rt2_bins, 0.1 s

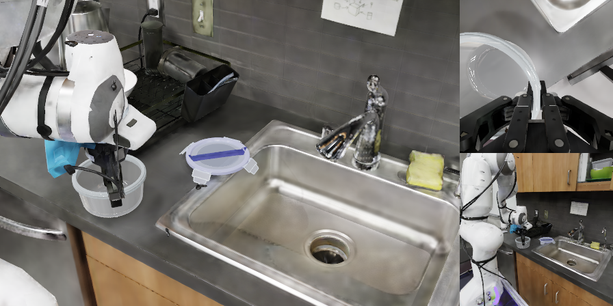R 404 237 184, 5 8 -100, -58 -81 -9, 11. Camera -92 -394 818, 67 48 -56, 59 -81 0

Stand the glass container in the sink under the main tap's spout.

0 128 118 129 128 128 129 255
